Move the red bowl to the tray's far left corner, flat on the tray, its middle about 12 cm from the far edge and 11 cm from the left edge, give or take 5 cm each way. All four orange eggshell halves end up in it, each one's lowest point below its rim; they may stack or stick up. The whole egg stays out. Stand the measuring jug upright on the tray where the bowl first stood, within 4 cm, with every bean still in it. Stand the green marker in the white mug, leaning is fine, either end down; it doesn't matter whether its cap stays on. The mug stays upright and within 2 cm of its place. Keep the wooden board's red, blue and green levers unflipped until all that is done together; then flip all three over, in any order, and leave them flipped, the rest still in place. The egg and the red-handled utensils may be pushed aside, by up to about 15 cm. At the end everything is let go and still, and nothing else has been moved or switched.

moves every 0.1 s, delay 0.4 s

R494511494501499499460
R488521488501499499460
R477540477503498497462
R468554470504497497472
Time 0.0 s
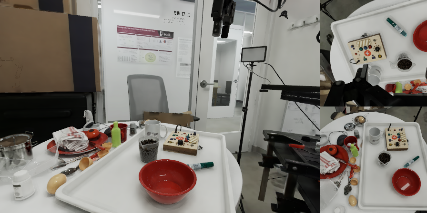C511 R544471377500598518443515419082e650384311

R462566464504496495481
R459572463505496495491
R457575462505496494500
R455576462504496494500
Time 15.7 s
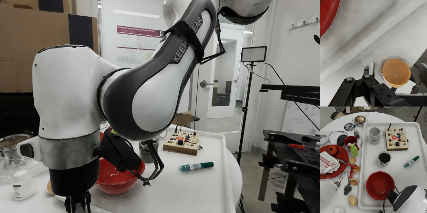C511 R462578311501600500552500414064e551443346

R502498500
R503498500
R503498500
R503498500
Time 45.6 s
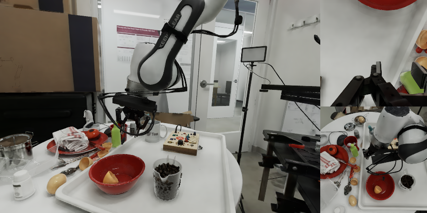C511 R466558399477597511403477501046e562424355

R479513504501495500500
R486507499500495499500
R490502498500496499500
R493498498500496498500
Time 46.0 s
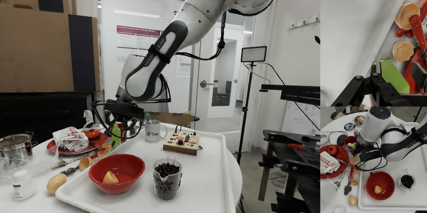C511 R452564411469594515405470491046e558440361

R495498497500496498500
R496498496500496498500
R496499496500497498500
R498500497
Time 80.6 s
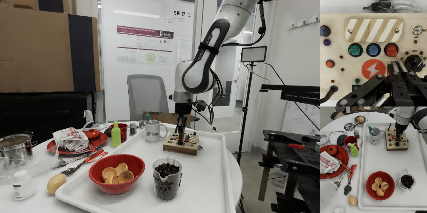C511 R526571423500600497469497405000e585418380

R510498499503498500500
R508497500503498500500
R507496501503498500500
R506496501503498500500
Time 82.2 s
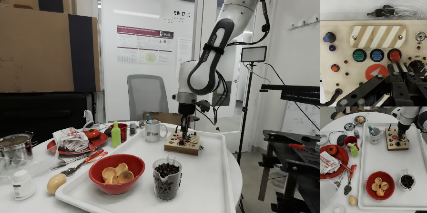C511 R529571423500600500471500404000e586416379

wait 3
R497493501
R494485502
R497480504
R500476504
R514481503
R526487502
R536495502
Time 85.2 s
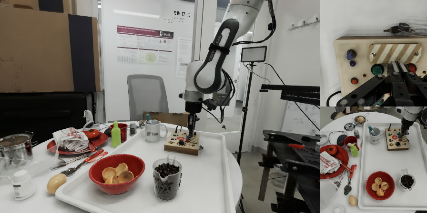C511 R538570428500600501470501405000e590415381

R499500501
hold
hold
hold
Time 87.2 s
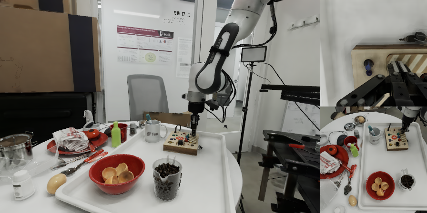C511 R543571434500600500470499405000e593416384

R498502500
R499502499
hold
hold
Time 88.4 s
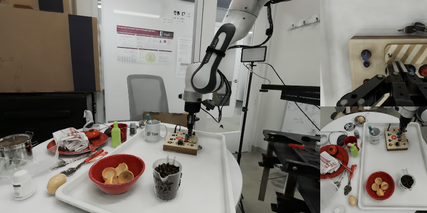C511 R538571434499600499471499404000e592417384

R477442481
R479451480
R483460481
R494475486
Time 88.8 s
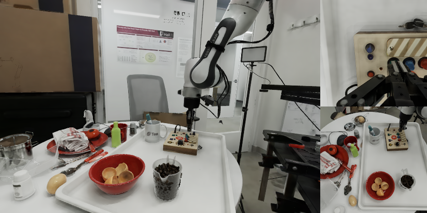C511 R537564436500600500471500404000e593414382

R502486491
R507493493
R508496494
R508496494
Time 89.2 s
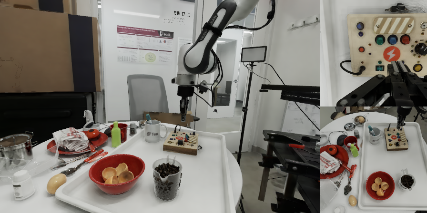C511 R528552433500600500471500404000e593408376

R508495495
R507495496
R505494497
R503496498
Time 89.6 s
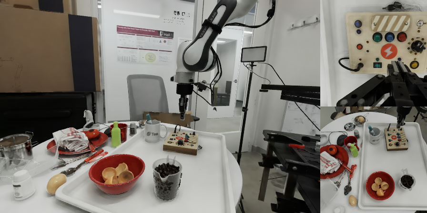C511 R527550432500600500471500404000e593406375

R501498499
hold
R498501500
R498502501
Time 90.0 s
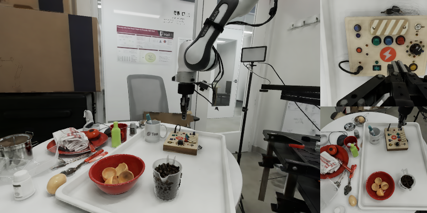C511 R529549431500600499470499404000e594405374

R498502501
R498502502
R499502502
R499502502
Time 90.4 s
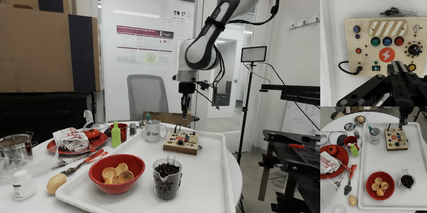C511 R530548430500600499470499405000e595405374

R499502502
R498502502
R494515497501499500500
R490529492501498500500
R486544486
R484554484501497499500
R487551489501497499500
R491544497501497499500
R495535505
R497529509502499499500
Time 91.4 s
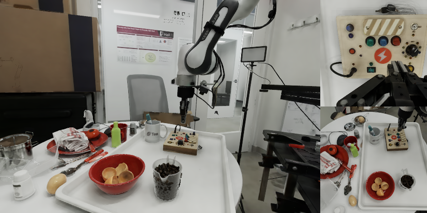C511 R528553428499600499471499404000e593407375

R498520510503499499500
R497513508503499498500
R501507506503499498500
R506503504503499498500
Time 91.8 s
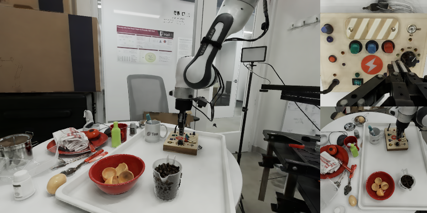C511 R525567422499600497473497404000e587415379

R510502503502499499500
R515502501
R513502500
R510500500
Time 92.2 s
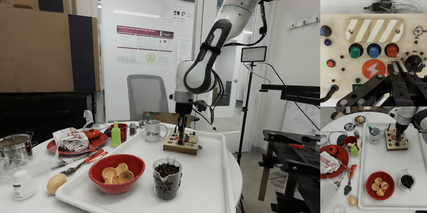C511 R526571423499600498472498404000e586418381

R508499501502498499500
R507498501502498498500
R507498501502498498500
R507498501501498498500
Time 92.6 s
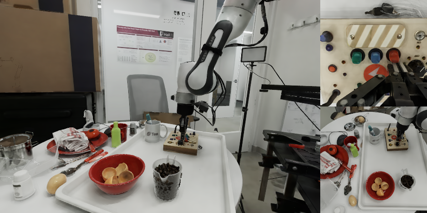C511 R528572423499600498472498404000e586418381

R507498501
R505497500
R503497500
R501498499
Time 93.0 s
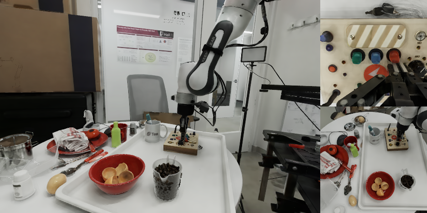C511 R528572423499600499473498404000e586418381

hold
hold
hold
hold
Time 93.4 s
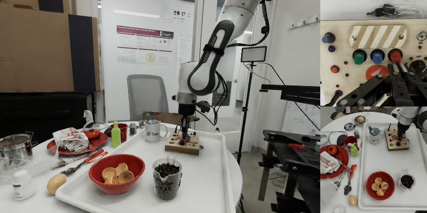C511 R530572423500600499473499404000e587417380

hold
R503498500
R506495500
R506495499
R505496499
R503497499
R502499500
hold
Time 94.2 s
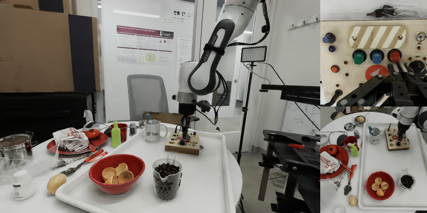C511 R530571423500600500474500404000e587416380

hold
R499489501
R496479502
R495468504
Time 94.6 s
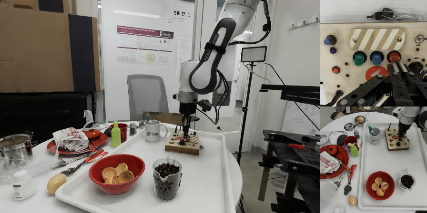C511 R531570423500600500474500404000e587416379

R494460506
R497455511
R500453515
R502460514
R501469511
R499482504
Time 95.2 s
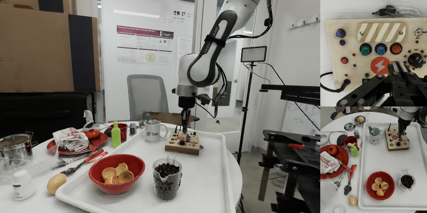C511 R530564425501600501474501404000e589412378

R496493499
R495499496497500502500
R495502496497500502500
R495502496498500502500
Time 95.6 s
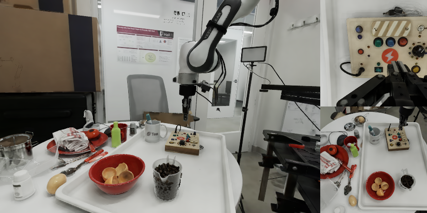C511 R531550431502600502473502404000e594405374

R495502497
R495501497
R497501499
R498502500
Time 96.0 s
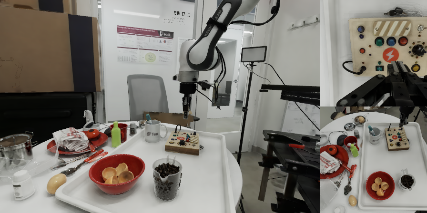C511 R531548431502600502473502404000e595404374

R499502501
R499502501
R499502501
R499502500
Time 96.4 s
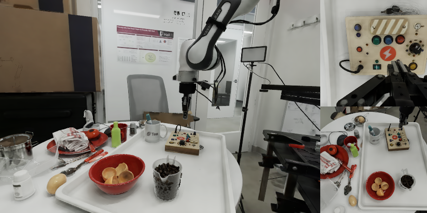C511 R530548430500600500473500404000e595404374

R498502501
R498501501
R498500501
R498500502
R498500502
R498500502500500500540
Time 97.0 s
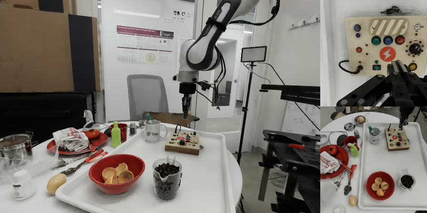C511 R530549430500600500473500404000e595404374

R498500502500500500540
R499500502500500500540
R499501501500500500540
R500501500500500500540
R500501500500500500540
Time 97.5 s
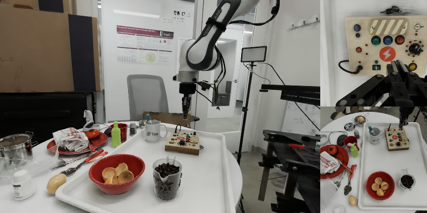C511 R530549430500600500473500404007e595404374

R500500500500500500540
R500500500500500500535
R500500500500500500526
R500500500500500500517
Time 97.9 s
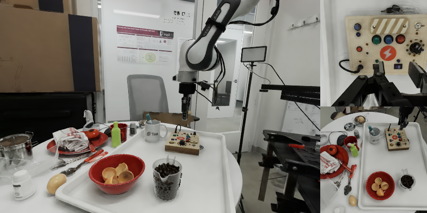C511 R530549431500600500473500404042e595405374

R500500500500500500508
hold
hold
hold
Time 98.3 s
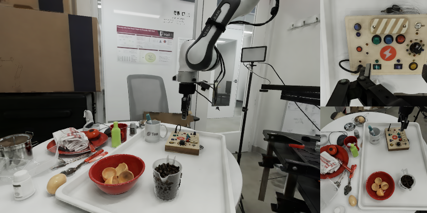C511 R530549431500600500473500404078e595405374

hold
hold
hold
hold
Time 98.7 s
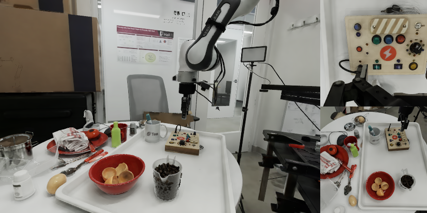C511 R530549431500600500473500404082e595405374

hold
hold
hold
hold
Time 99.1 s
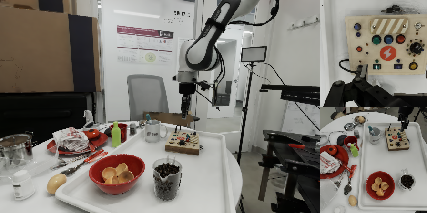C511 R530549431500600500473500404082e595405374

hold
hold
hold
hold
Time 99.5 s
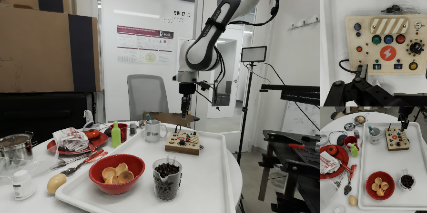C511 R530549431500600500473500404082e595405374

done
